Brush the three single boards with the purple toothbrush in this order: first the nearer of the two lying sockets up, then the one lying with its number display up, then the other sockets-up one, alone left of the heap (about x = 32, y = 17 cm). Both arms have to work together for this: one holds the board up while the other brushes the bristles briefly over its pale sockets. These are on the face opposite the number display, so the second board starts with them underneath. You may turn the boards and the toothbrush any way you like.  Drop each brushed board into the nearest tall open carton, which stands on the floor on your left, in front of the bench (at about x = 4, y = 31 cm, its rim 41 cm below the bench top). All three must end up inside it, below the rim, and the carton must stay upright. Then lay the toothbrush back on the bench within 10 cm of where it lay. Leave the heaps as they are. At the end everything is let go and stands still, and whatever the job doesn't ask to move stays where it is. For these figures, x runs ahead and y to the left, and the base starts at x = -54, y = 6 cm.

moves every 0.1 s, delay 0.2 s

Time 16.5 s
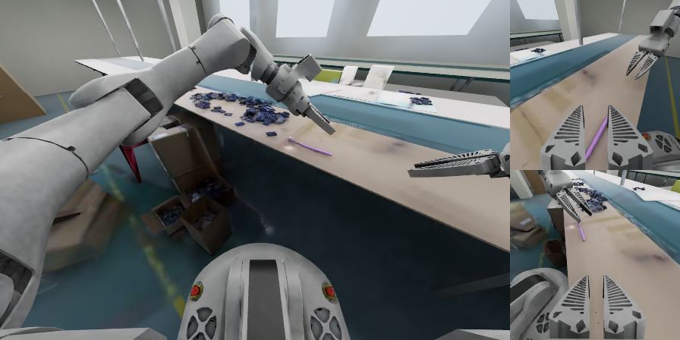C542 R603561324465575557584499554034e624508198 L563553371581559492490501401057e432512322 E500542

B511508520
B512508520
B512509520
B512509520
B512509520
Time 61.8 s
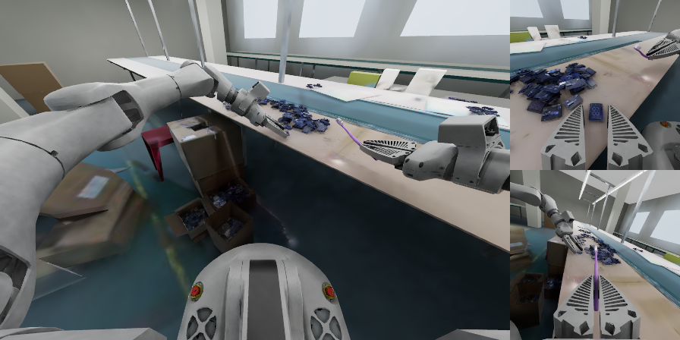C542 R580561345464531588585472545010e617548187 L529575395582558505506500400057e424515314 E500542

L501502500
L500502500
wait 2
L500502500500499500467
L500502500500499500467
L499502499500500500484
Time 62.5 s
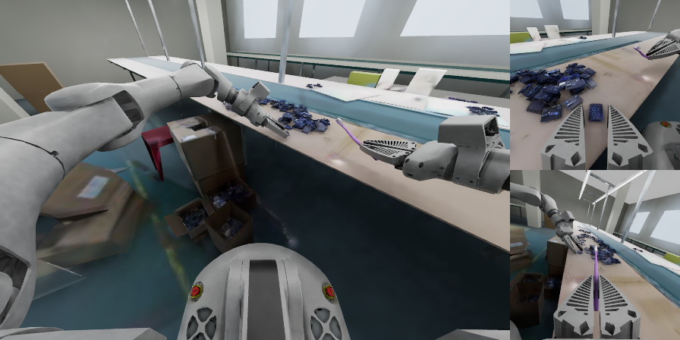C542 R580561345464531588585472545010e617548187 L530575395582557505506501400048e424516314 E500542

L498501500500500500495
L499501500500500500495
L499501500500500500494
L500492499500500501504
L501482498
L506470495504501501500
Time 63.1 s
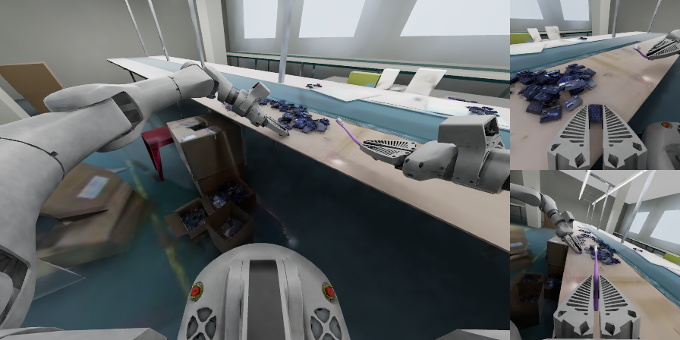C542 R580561345464531588585472545010e617548187 L530575395582557505506501400030e424515314 E500542

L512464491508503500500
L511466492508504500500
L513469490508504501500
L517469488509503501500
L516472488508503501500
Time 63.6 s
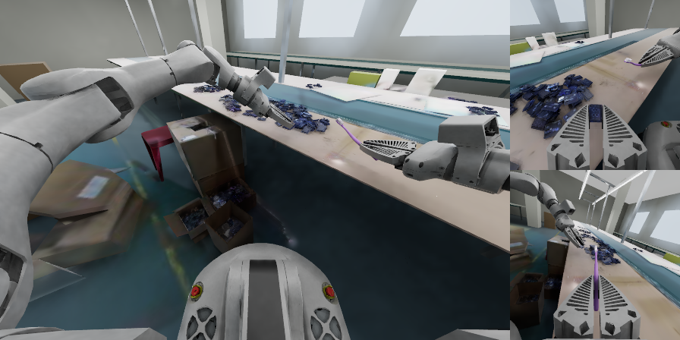C542 R580561345464531588585472545010e617548188 L534562391581558507501510401030e421509312 E500542

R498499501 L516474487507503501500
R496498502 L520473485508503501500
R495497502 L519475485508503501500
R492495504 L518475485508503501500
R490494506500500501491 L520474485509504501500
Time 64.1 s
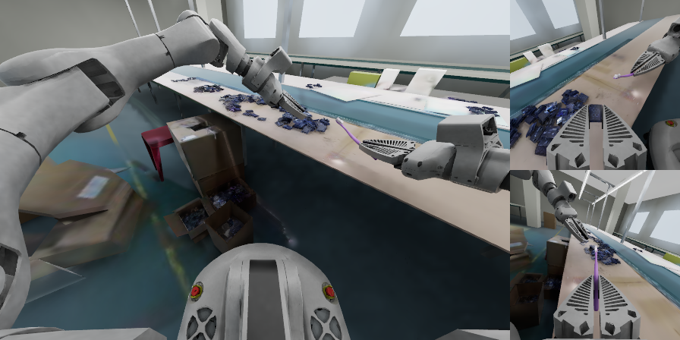C542 R580561346464531588585472545010e617548188 L543551385581558510496522402030e420505311 E500542

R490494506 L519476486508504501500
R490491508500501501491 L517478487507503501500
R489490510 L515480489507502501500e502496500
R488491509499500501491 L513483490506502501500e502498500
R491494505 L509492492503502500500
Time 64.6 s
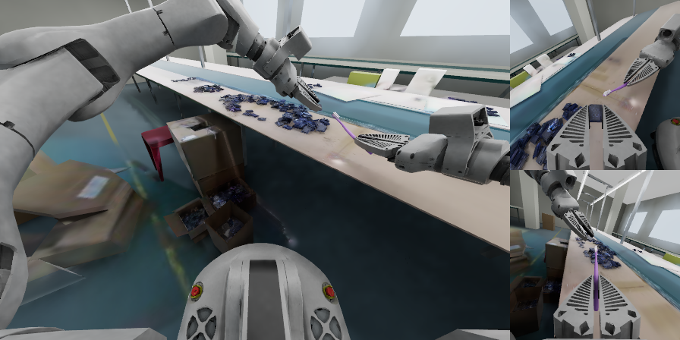C542 R576557349465531589586473543010e620548193 L551540378580558512490533406030e421500310 E500542

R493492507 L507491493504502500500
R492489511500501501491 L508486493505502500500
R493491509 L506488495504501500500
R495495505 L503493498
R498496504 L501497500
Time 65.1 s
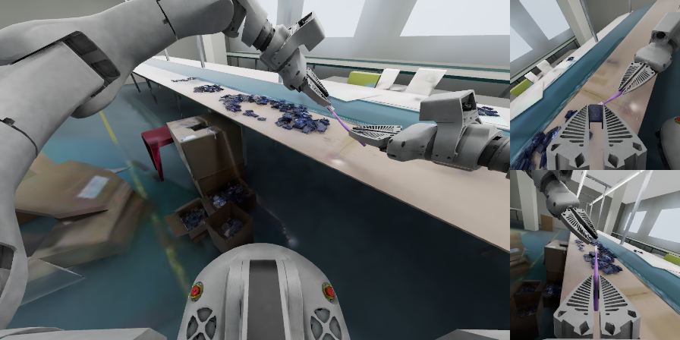C542 R572553354465530589587475543010e624546200 L555536375580558514487539409030e422499310 E500542

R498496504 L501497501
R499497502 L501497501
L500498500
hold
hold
